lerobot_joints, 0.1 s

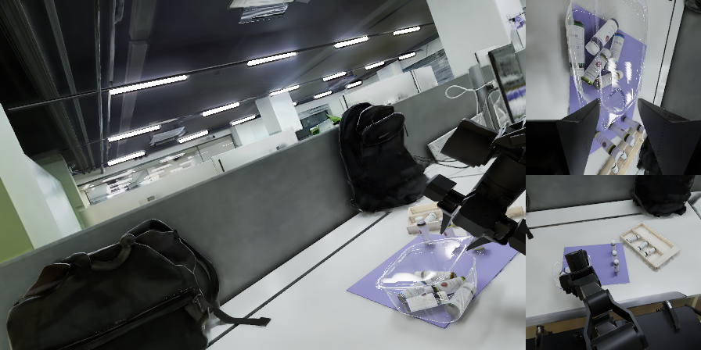R joints 13 66 16 4 6 -84, 283 44 113, 71 5 -71, 70 5 71, 44. Camera -24 583 398, 86 -51 -6, -49 -78 -38
{"j1.pos": 13.0, "j2.pos": 65.9, "j3.pos": 16.5, "j4.pos": 4.2, "j5.pos": 6.4, "j6.pos": -84.0, "grip.pos": 51}

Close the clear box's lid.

{"j1.pos": 13.3, "j2.pos": 65.0, "j3.pos": 13.8, "j4.pos": 5.8, "j5.pos": 6.7, "j6.pos": -83.8, "grip.pos": 51}
